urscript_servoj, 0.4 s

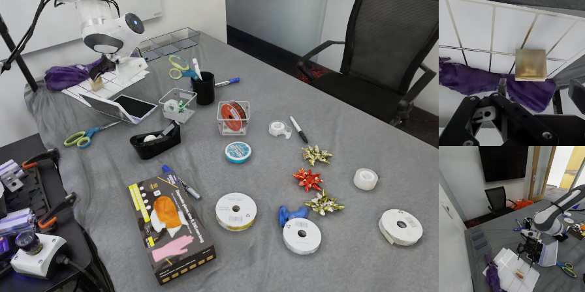R joints -10 49 41 -113 33 144 -125, 461 410 84, -31 67 -67, -90 -43 -1, 78. Camera 265 -721 615, 40 62 -67, 81 -58 -6
servoj([-0.1782, 0.8548, 0.7091, -1.9654, 0.5730, 2.5216, -2.1881])
rq_move(30)

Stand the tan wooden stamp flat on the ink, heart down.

servoj([-0.1661, 0.9266, 0.6965, -1.9189, 0.5623, 2.5091, -2.2062])
